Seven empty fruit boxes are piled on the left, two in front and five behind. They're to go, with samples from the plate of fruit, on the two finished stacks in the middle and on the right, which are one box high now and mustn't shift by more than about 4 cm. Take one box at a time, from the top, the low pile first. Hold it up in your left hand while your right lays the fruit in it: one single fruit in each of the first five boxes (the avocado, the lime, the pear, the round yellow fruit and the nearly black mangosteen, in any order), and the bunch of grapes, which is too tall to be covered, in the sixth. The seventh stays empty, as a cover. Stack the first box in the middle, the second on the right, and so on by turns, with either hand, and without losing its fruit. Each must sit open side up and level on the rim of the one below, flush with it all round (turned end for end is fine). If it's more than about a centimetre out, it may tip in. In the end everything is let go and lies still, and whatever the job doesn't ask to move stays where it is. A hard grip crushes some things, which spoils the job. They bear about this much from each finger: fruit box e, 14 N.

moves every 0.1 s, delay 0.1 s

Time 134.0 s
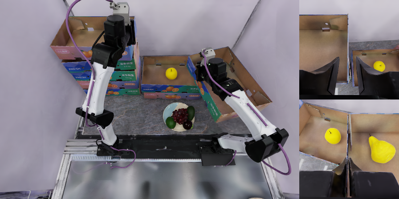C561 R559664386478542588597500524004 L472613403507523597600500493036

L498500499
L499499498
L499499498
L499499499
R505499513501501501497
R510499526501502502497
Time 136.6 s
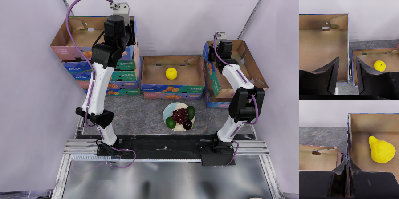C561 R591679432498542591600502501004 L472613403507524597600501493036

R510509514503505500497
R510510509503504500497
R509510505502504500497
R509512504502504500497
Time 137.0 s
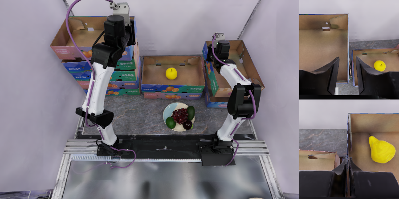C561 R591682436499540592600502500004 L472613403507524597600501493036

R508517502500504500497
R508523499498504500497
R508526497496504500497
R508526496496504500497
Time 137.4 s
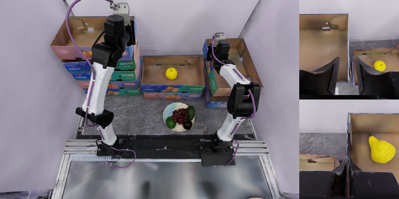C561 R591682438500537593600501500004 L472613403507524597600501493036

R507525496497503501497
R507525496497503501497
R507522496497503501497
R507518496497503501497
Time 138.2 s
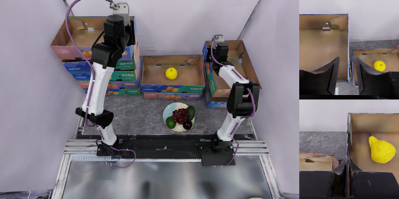C561 R592685438500537593600501499004 L472613403507524597600501493036

R506514495497503501497
R504508497
R502503499
hold
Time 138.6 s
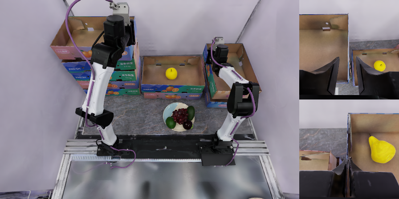C561 R593689437502540592600502497004 L472613403507524597600501493036

hold
hold
hold
R500506500
R500510499
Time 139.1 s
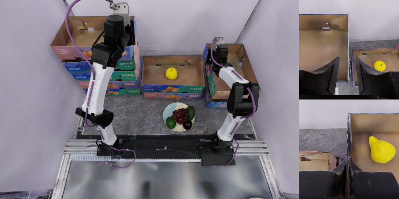C561 R594689437503539592600502496004 L472613403507524597600501493036

R500510500
R500510500
R500508501
R500507501
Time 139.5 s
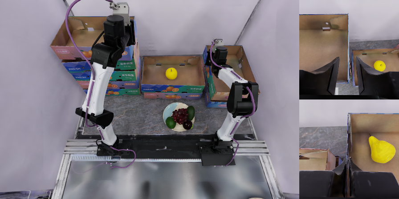C561 R594692437503540592600502496004 L472613403507524597600501493036

R500507501
R500508501
R500508501
R500505501
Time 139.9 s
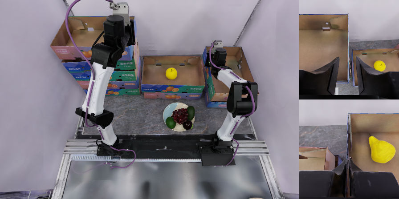C561 R594695436503540592600502496004 L472613403507524597600501493036

R500502502
hold
hold
hold
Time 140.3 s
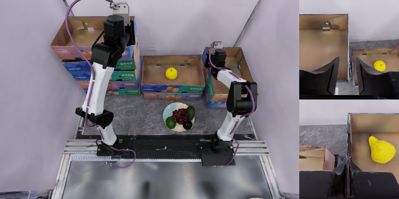C561 R594696437503540592600502496004 L472613403507524597600501493036

R500497501501500499497
R499494500
R499493500
R500493500
R500493501
R500494502
R500497502
R500499502501499499497
R500499502
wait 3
R499496501
R499493500
R499493500
R499492500
R499492500
R499493500
R499496500
R499498500
hold
R499499500
R499499500
R499498500
R499498500
R499498500
R499498500
hold
hold
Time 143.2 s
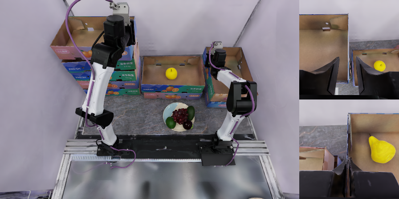C561 R594696437503539592600502496004 L472613403507524597600501493036

hold
hold
hold
hold
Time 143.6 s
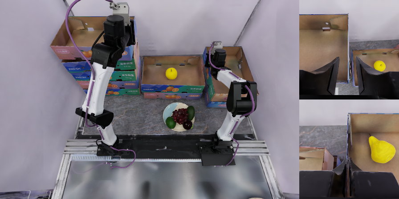C561 R594696437503539592600500496004 L472613403507524597600501493036

hold
R499500500500500501524
R499499500500500501524
R499495499500500501521
R499493497
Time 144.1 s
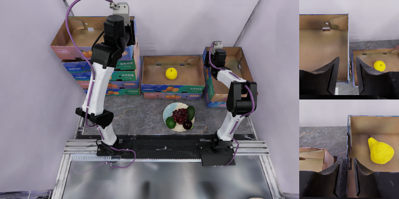C561 R594695437503538592600500496026 L472613403507524597600501493036

R499479493
R499466490
R496457482498499500500
R494453476497498500500
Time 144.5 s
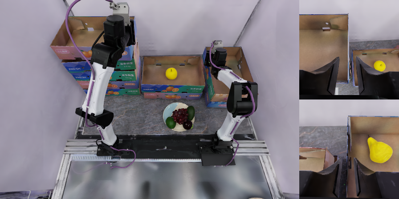C561 R594692436503538592600500496027 L472613403507524597600501493036

R489466464494496500500
R484481457490494500500
R484497462488494500500
R481509459486493499500
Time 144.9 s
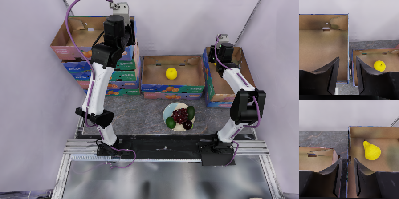C561 R594678430503536593600500497027 L472613403507524597600501493036

R477520455484491499500
R475524453483490499500
R474522449483489499500
R474519449484489499500
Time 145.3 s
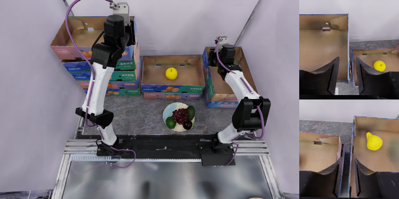C561 R590676419497543590600498504027 L472613403507524597600501493036

R474521446484489499500
R473524444483488498500
R473526444482488498500
R474527444482488497500
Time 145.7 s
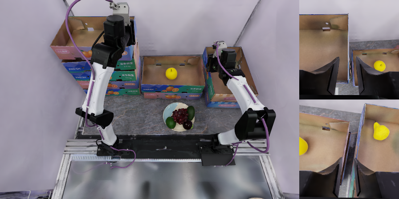C561 R584676406490550586599497513027 L472613403507524597600501493036

R480526457484491498500
R481528456484491498500
R480529454483490497500
R477531447482488497500
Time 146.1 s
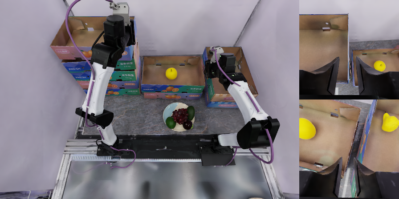C561 R579677395485557581598496521027 L472613403507524597600501493036

R476529443482487496500
R477529442482488496500
R478530442482488496500
R484528455484491496500
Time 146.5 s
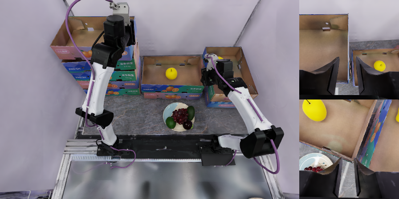C561 R572680382478564574595496532027 L472613403507524597600501493036

R487530455484491495540
R486532453483490494540
R483535447482488493539
R483534443482488493513
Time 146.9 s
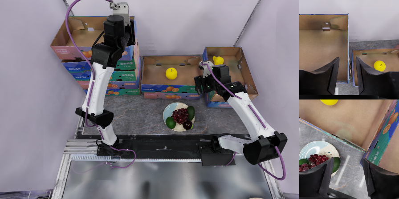C561 R567684372473570566591496542067 L472613403507524597600501493036

R485532443482489492508
R487532443482490492500
R488532443482491490500
R490534443482493490500
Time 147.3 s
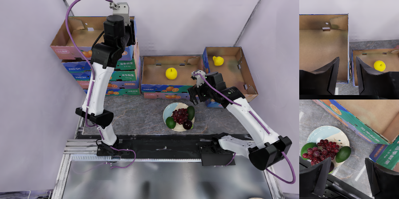C561 R559689359467576555583496555078 L472613403507524597600501493036

R494532447483495490500
R497531450484496489500
R499529455485497489500
R500528458486497489500
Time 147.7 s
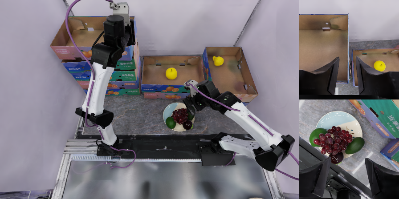C561 R553694346465582544576497565078 L472613403507524597600501493036

R504525465487499490500
R507522470488500490500
R508520474489501491500
R507519475490501491500
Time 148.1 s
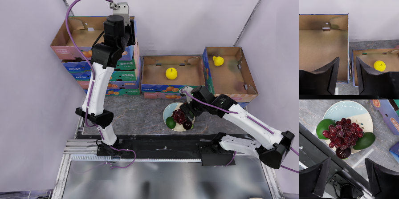C561 R550698339465586537572499570078 L472613403507524597600501493036

R508519476490501491500
R509519478491501490500
R510518479491501490500
R510519480491501490500
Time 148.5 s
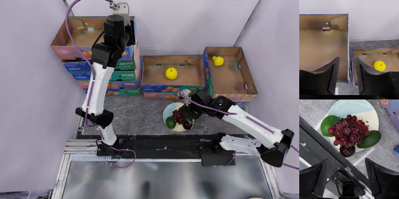C561 R548699336465587534570500571078 L472613403507524597600501493036

R510518480491501490500
R511517483492502490500
R512516485493502491500
R513515487493502491500
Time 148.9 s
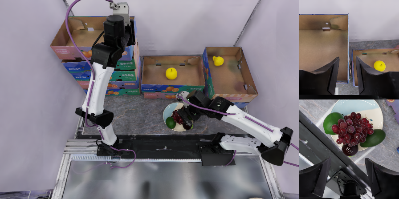C561 R547700333466588532569501573078 L472613403507524597600501493036

R514514488494502491500
R513514488494502491500
R513514488494502491500
R512512489494502492500
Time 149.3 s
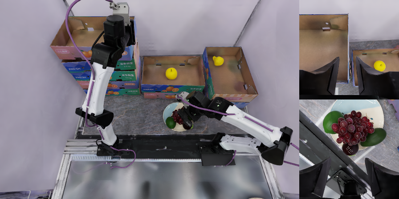C561 R548701332468589531569500572078 L472613403507524597600501493036

R510508493496502494500
R506504496498501497500
R503501498
hold
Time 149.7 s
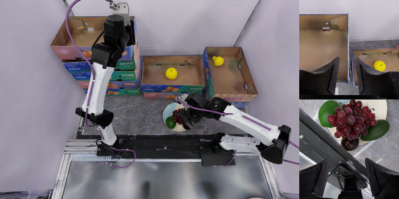C561 R551704330473592527570499571078 L472613403507524597600501493036

hold
hold
R499499501
R499499501
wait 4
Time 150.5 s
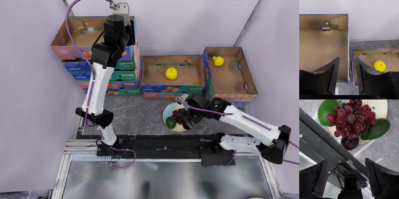C561 R551704330474593527570499571078 L472613403507524597600501493036

hold
R499501502506502498500 L500513503497500500500
R500502503512505496500 L500525507493500501500
R500504504518507494500 L500535509490499501500
R502504508522511494500 L500533508490500500500
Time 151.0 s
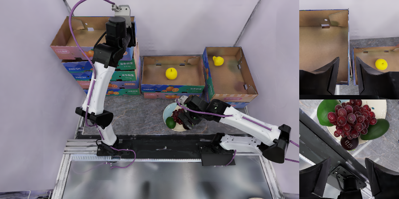C561 R551705329476592531569493572078 L471617405506528596600502493036

R503516511519512496500 L502528506491500499500
R503528513516512498500 L503523505492500499500
R503526513511510499500 L503516503494500499500
R497528513508507501500 L503515503495500499500
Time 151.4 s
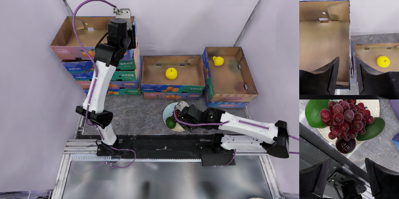C561 R553712329485588545571478567078 L471623406505533594600502494036

R490528514507505504500 L503514502495500499500
R491524512505504503500 L503514502495500500500
R490525513504504503500 L503514503495500500500
R488525515504503504500 L503514503495500500500
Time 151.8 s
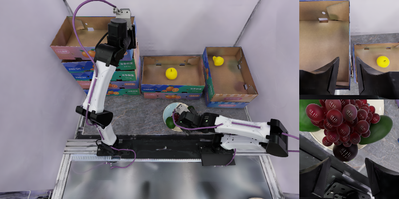C561 R553722330487587548573476564078 L471623406506533594600502494036

R489523514504503504500 L503514502495500500464
R492518513504503503500 L503513502495500500464
R491506512504502503500 L502512500495500501478
R493500511504502503500 L499510500496499501500
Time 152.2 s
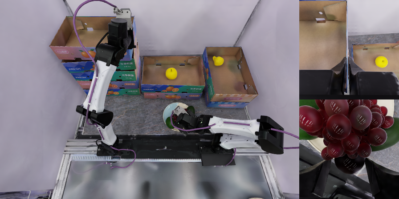C561 R551729331486586549574476563078 L472623407507533594600500493004

R497499509503502502500 L499501500499499501500
R500499507503502500500 L500492499501499501500
R501500506502501500460 L500486499503500501497
R502500506502501499460 L500481499505500501497
